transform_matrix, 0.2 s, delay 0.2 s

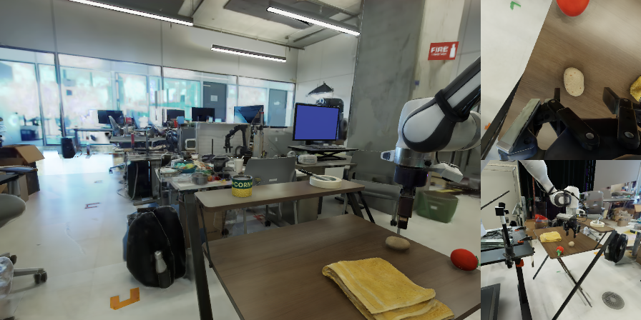R 651 -167 87, -1 0 -100, -48 88 0, 66. Camera 264 527 367, 90 -40 -18, -40 -92 4
matrix: -0.879 -0.476 -0.011 0.651 -0.476 0.879 -0.004 -0.167 0.012 0.001 -1.000 0.087; gripper: 0.066

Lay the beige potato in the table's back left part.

matrix: -0.866 -0.501 -0.004 0.655 -0.501 0.866 -0.003 -0.165 0.005 0.000 -1.000 0.089
